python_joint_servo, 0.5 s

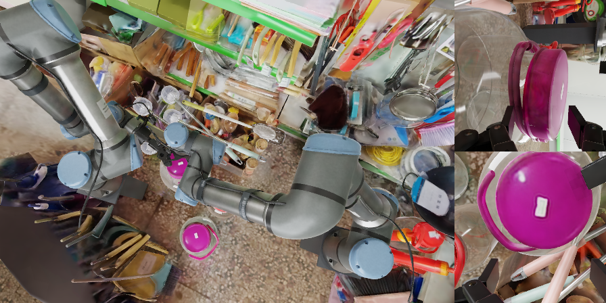R joints -5 -131 -89 -51 90 -47, 190 185 402, 0 -1 -100, 75 66 0, 88. L joints -51 -133 -151 -53 62 78, 175 291 345, -34 -88 -34, -12 -32 94, 56. Camera -11 -34 1509, 23 7 -97, 28 -96 0
right.servo_j([-0.085, -2.291, -1.545, -0.886, 1.574, -0.813])
right.gripper.move(0.088)
left.servo_j([-0.896, -2.327, -2.633, -0.924, 1.079, 1.360])
left.gripper.move(0.056)

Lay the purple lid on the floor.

right.servo_j([-0.083, -2.247, -1.526, -0.943, 1.575, -0.811])
left.servo_j([-0.895, -2.325, -2.636, -0.923, 1.079, 1.360])
